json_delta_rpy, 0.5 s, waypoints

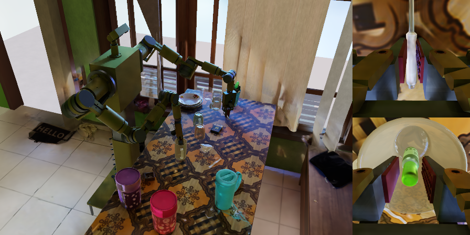R 428 -45 98, 12 4 -99, -33 94 0, 27. L 605 513 17, 0 -1 -100, -78 -63 1, 10. Camera 909 -1476 1345, -28 78 -56, 94 34 0

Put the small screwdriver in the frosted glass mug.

{"right": {"position": {"x": -2.8, "y": -2.5, "z": 39.8}, "rotation": {"roll": 0.8, "pitch": 0.2, "yaw": 0.1}, "grip": 0.35}, "left": {"position": {"x": -0.1, "y": -12.5, "z": 38.0}, "rotation": {"roll": -0.5, "pitch": 0.2, "yaw": 3.8}, "grip": 0.00}}
